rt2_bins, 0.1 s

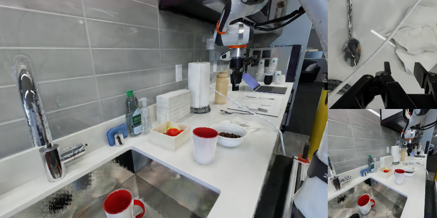R 399 -481 179, -12 17 -98, -56 80 21, 40. Camera 100 446 372, 64 -70 -32, -74 -67 -4

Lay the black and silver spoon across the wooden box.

0 129 119 127 130 129 128 138
